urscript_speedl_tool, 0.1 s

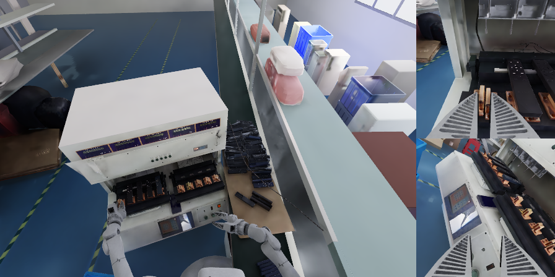R 13 1245 483, -74 50 46, 13 -55 82, 51. L -637 1247 588, -31 52 80, 93 1 36, 19. Camera 1322, -2 72 69, 100 2 0

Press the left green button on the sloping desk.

speedl(in_tool([0.094, 0.043, -0.101, -0.11, 0.49, -0.32]), a=5) # right
rq_move(124) # right
speedl(in_tool([-0.031, -0.006, -0.051, 0.00, 0.00, 0.00]), a=5) # left
rq_move(255) # left
